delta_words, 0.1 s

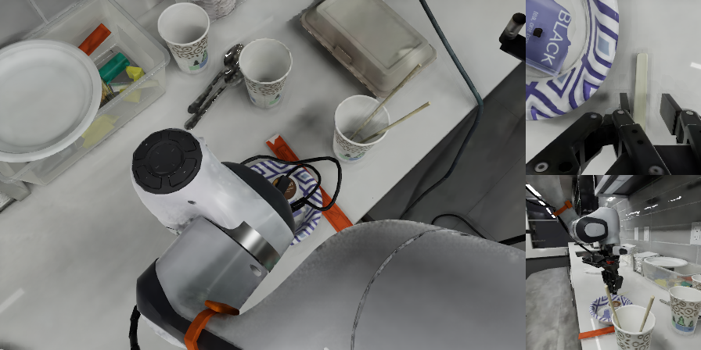R -93 742 157, 0 100 1, -55 1 -84, 36. Camera 768, 0 95 33, 100 0 0

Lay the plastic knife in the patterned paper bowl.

R left 5 down 10 away 4 ccw 1 open 1
